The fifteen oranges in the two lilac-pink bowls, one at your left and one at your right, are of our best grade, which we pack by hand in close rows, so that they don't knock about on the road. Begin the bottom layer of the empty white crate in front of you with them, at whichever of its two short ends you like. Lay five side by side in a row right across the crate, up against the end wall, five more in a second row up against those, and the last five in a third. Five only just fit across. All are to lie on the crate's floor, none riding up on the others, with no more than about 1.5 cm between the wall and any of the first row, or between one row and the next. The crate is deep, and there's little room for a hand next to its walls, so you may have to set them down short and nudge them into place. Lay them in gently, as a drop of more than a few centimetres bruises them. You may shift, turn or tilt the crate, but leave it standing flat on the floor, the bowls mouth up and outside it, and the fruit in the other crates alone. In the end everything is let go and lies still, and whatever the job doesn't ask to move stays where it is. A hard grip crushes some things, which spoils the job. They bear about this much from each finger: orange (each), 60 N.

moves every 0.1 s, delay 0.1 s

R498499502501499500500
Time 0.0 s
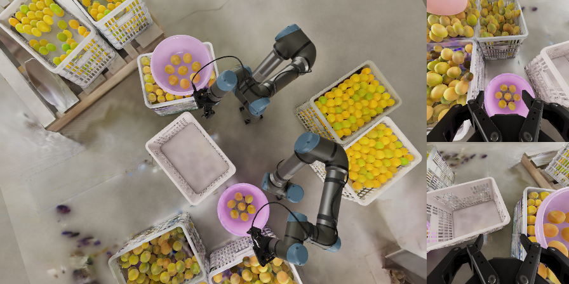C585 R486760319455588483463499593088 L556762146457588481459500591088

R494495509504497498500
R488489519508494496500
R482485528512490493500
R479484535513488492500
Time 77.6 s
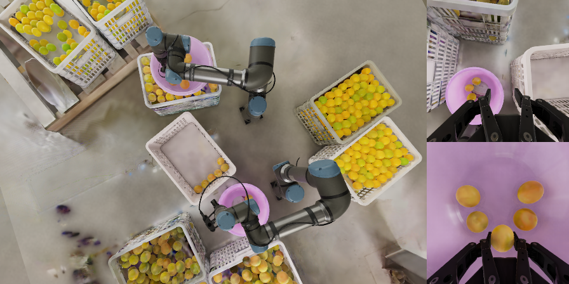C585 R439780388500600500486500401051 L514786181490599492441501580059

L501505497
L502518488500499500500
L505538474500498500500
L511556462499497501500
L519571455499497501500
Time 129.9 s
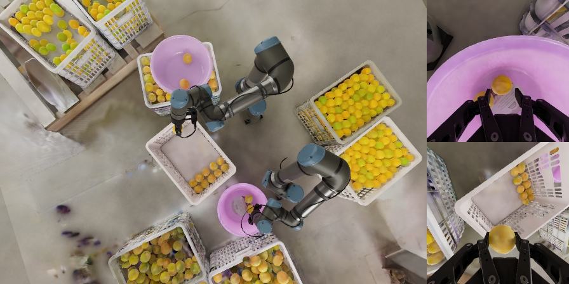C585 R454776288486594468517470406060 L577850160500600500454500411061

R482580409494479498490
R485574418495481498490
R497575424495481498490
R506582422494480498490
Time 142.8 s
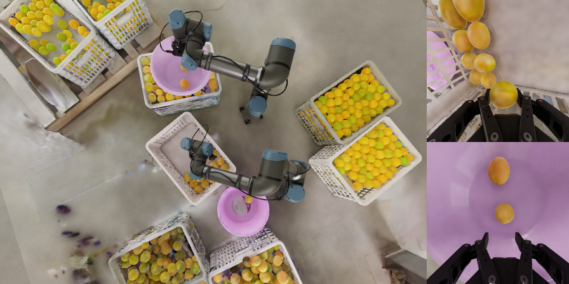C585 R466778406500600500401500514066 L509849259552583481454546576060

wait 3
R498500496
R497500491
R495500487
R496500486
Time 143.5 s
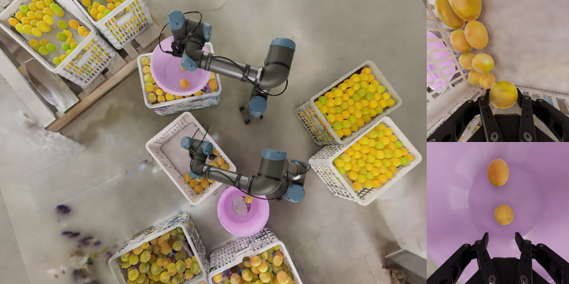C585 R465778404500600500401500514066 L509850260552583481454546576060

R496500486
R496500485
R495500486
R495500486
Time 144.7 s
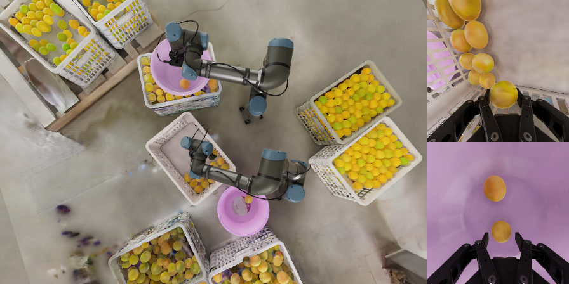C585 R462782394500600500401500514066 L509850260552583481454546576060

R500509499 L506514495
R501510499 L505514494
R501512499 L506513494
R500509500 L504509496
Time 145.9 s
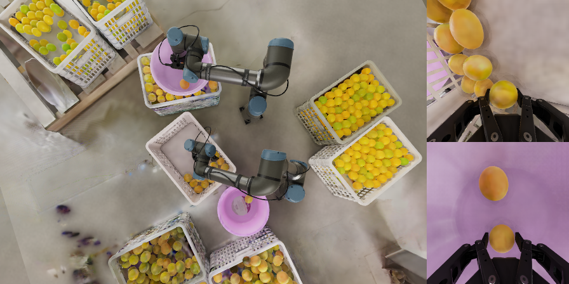C585 R462790394500600500401500514066 L513859257552583480455546576060

R500499499500500500460 L501500500500500499508
R500498500500500500460
R500497500500500500460
R500497500500500500460
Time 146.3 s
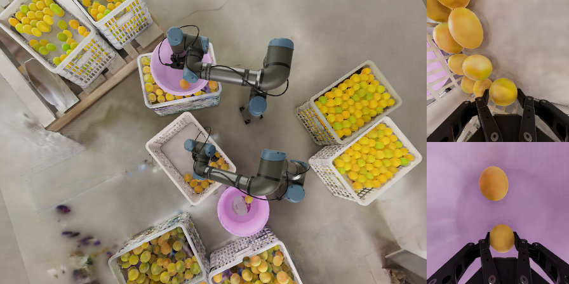C585 R462790394500600500401500514055 L513859257552583480455547576068

R500497499500500500460
R500496499
R500491500 L497494501
R500488500 L495489503
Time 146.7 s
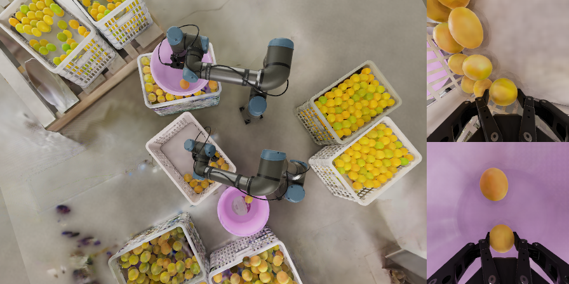C585 R462789394500600500401500514055 L513859257553583480455547576068

R500485500 L492486504
R500486500 L492486505
R500485500 L492486505
R500485500 L493487505
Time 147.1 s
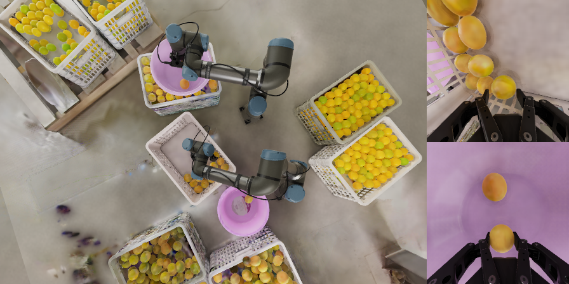C585 R462784394500600500401500514055 L511854258553583480455547576068

R500490500 L495493504
R500495500 L497498502
L499502501
hold
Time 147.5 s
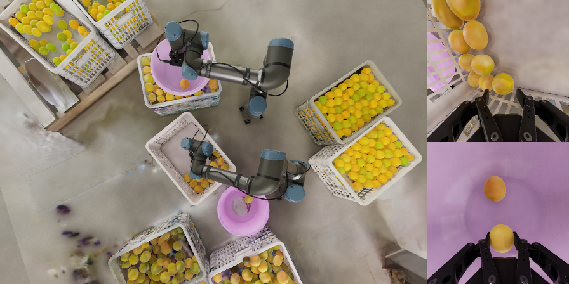C585 R462781394500600500401500514055 L509852259553583480455547576068

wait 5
L496484492501498501500
L489442470502494504500
L486391441503489507500
L490411452502491506500
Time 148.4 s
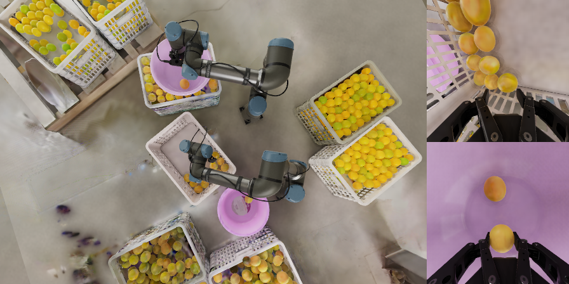C585 R462781394500600500401500514055 L507841253552584484451545575068

L500405446503490506500
L510409448502490506500
L513403444502489507500
L509452474501494503500
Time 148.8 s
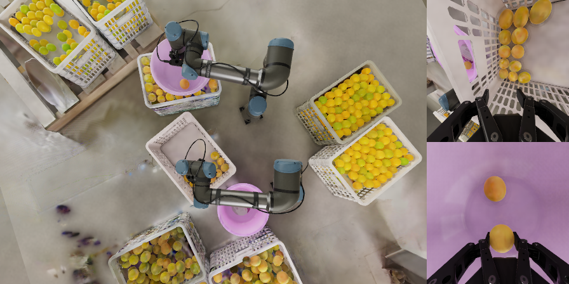C585 R462781394500600500401500514055 L507805233546588493438538569068

L503487492
hold
hold
hold
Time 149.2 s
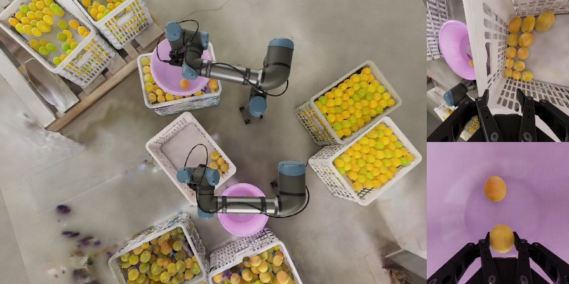C585 R462781394500600500401500514055 L509797229545589495435536567068

hold
L504497494501500501500
L514491479504499503500
L528483460508498506500
L543479446512498510500
L555480442514498513500
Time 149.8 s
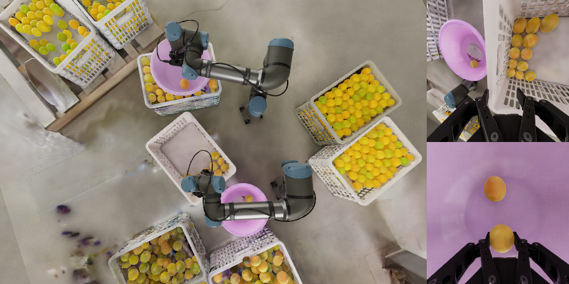C585 R462781394500600500401500514055 L515794220541591501433529568068

L562487446513498516500
L563495455511498516500
L557502467508499515500
L545506478506500513500
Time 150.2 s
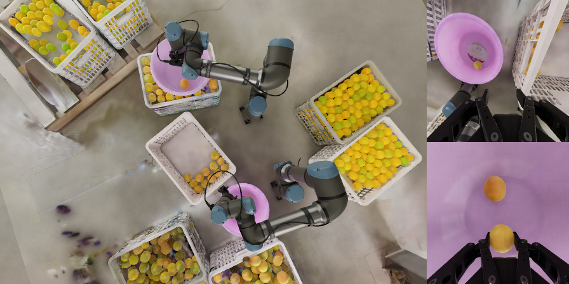C585 R462781394500600500401500514055 L537790201523596516428506569068

L528506488503500509500
L513503495501500504500
L503500499
hold
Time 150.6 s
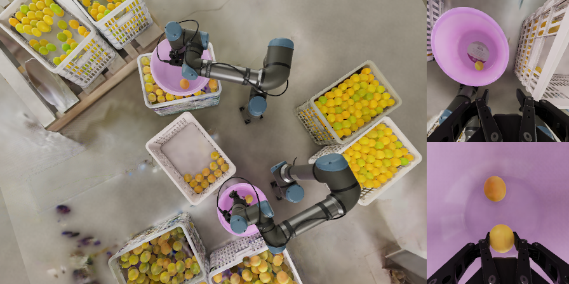C585 R462781394500600500401500514055 L547792197514597520428496569068

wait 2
L500505498500499501500
L503518491498498502500
L508537481497495503500
L514555473495493503500
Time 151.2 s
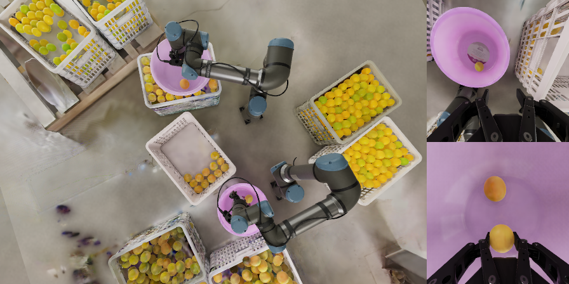C585 R462781394500600500401500514055 L547796195512597519427496568068

L521568469493491504500
L528576469492490504500
L535578471491489505500
L538577476492489504500
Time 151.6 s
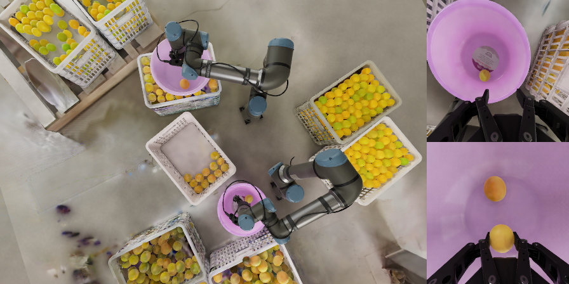C585 R462781394500600500401500514055 L555820185506599512420498560068

L539571483492489504500
L537560490493491502500
L531546495494493502500
L520529498496496501500
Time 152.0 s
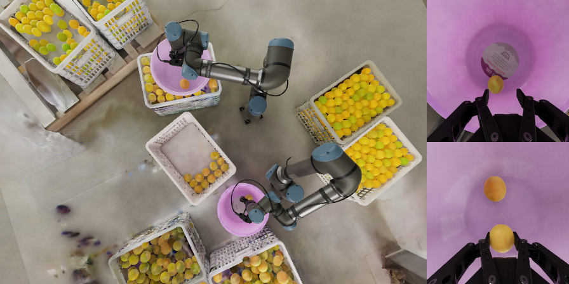C585 R462781394500600500401500514055 L568844179501600502413499549068

L509513499498498501500
L502503499
hold
hold
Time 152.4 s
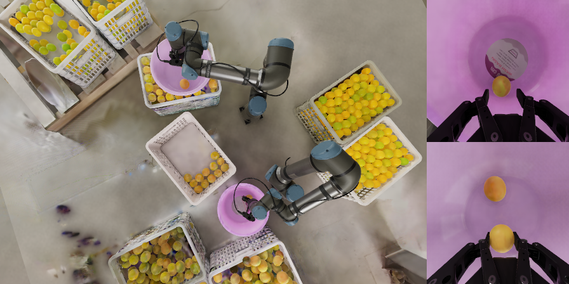C585 R462781394500600500401500514055 L572849179500600500412500547068

hold
R494490482498494502490
R484463438493478506490
R479429383488459511490
R486442407490467509490
R499436397489464510490
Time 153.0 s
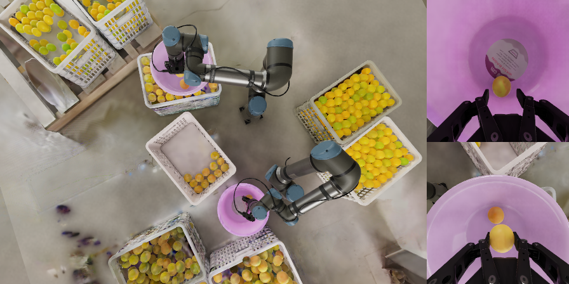C585 R457766370494599490402492484055 L572849178500600500412500547068

R512437400489464509490
R511443411490468509490
R512467450494481505490
R505489484498493502490
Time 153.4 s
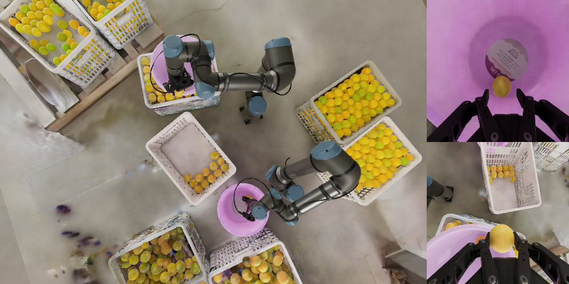C585 R460747339491596475416479450055 L572849178500600500412500547068

R504491486499495501490
hold
hold
hold
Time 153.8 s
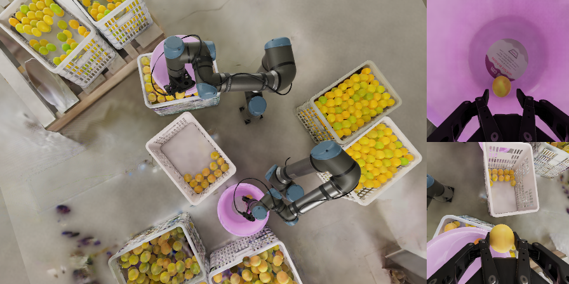C585 R462744335491596473419477446055 L572849178500600500412500547068

hold
R495503495499497500490
R485515481499491501490
R471533460497482502490
R461554437496474502490
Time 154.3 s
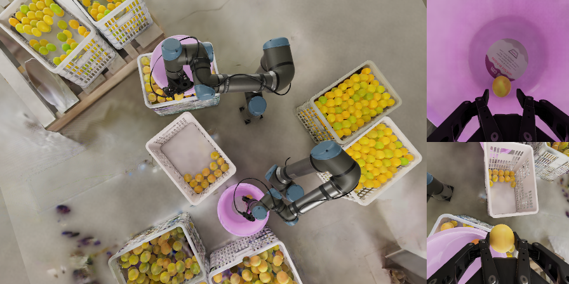C585 R459747331492595471423476441055 L572849178500600500412500547068

R457572418494466503490
R461588401493461504490
R472600389491456505490
R486568426494471503490
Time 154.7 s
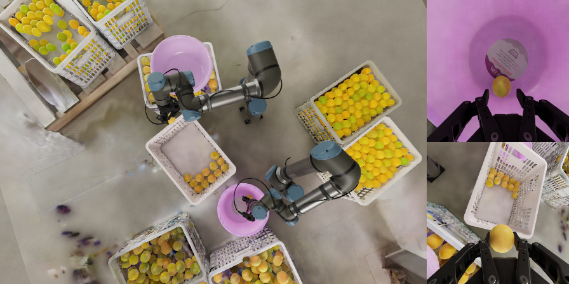C585 R444773301502593463455468417055 L572849178500600500412500547068

R497572424493470503490
R508582416492466504490
R510574424493470503490
R520573430492470504490
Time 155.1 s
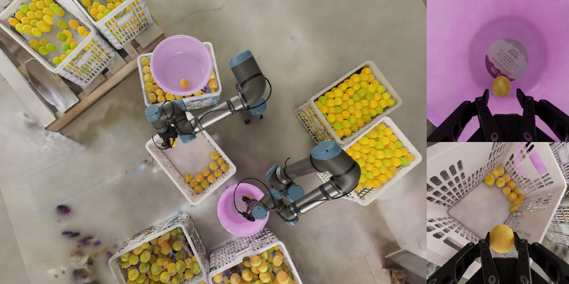C585 R444802271515589458494458409055 L572849178500600500412500547068

R530577430491469504490
R548602411487459505490
R552589427488464504490
R551573445489470504490
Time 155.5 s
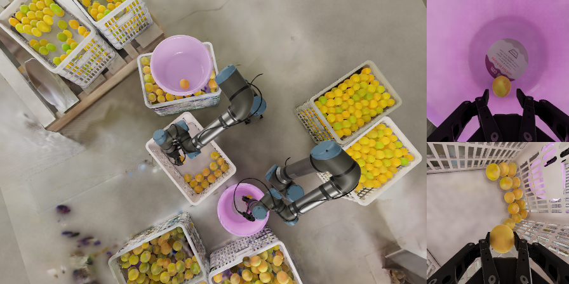C585 R453827247526586456527450418055 L572849178500600500412500547068

R542555461492477503490
R528534478495486501490
R513516491498494500490
R504504498
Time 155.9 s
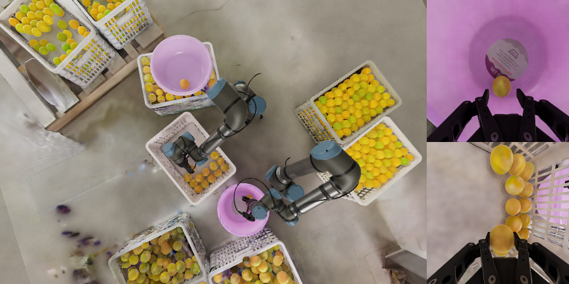C585 R469849231537582457553443437055 L572849178500600500412500547068

hold
hold
hold
L500505501
L500510501
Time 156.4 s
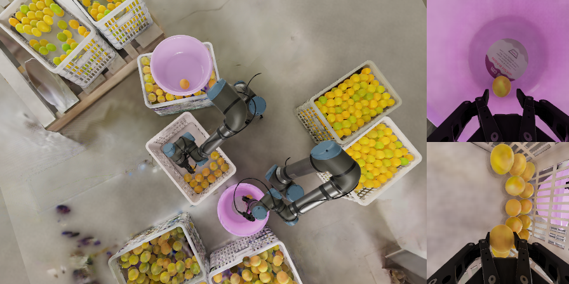C585 R470850231538582457553443438055 L572850178500600500412500547068

R502505498 L501514501
R503511496 L501513501
R504514496 L500510501500499500500
R504514496 L500511500
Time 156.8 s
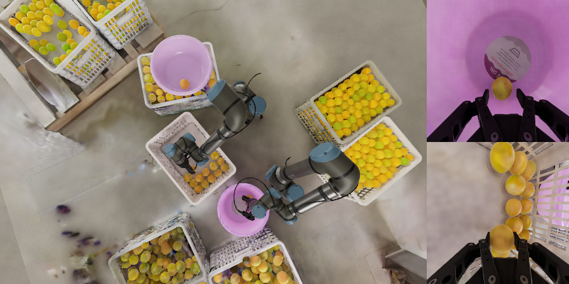C585 R470851230537582456553443438055 L572854179500600500412500547068

R504513495 L500513500
R503512496 L500513500
R503511496 L500512500
R503511497 L500512500
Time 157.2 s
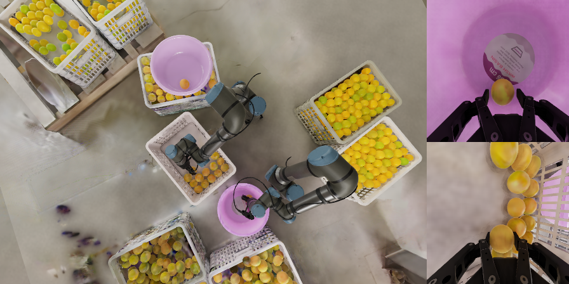C585 R471855228537582456553443438055 L572858179500600500411500546068

R503510496 L500511501
R502509498 L500508500
R501505499 L500504500
R501504499 L500503500
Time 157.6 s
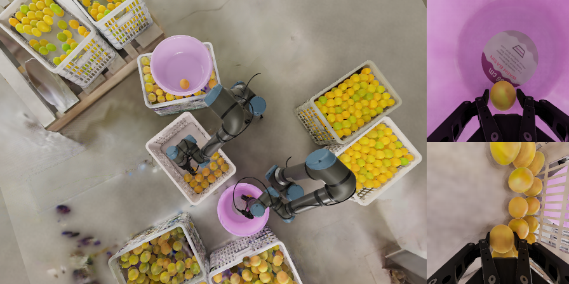C585 R472858227537582456553443438055 L572862179500600500411500546068

R501502500500500500514 L500500500500500500460
R501502500500500500507 L500499500500500500460
R500502501500500500507 L500497501500500500460
L499497500500500500460
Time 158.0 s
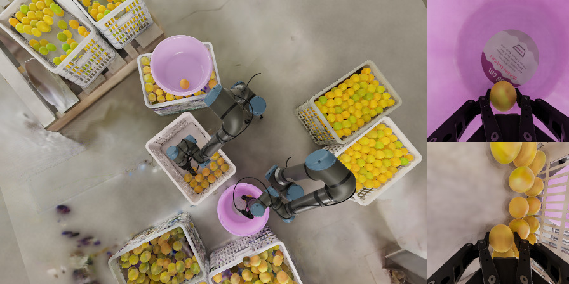C585 R472858227537582456553443438061 L572862179500600500411500546057

L499497500500500500460
L499497499500500500460
L499496500500500500460
L499495499
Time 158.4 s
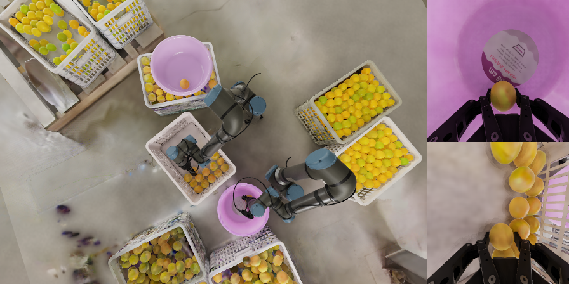C585 R472859227537582456553443438061 L572861179500600500411500546055

R498496503 L499491500
R496491505 L499488499
R495486508 L499485499
R495484507 L499486499
